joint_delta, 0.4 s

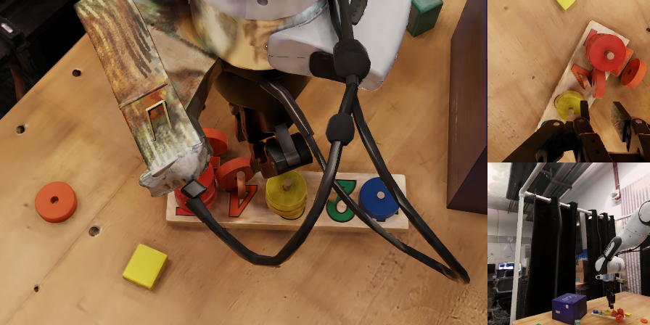R joints -1 17 -7 -116 2 133 -73, 593 -79 76, 0 0 -100, -90 43 0, 24. Camera 768 -289 581, -30 34 -89, 75 67 0

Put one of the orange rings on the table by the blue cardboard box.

R499507502488502518495499
